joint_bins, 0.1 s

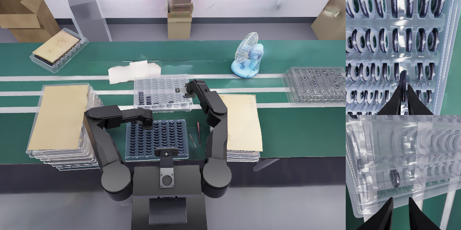R joints -75 11 86 -27 -16 55 17, 660 -158 124, 33 13 -93, 94 3 34, 20. L joints 78 -27 -113 86 -113 22 64, 419 126 86, 0 9 -100, 100 2 0, 8. Camera -145 -7 1360, 46 -3 -89, -4 -100 1

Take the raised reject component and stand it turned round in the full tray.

128 128 128 128 128 128 128 52 128 128 128 128 128 128 128 6
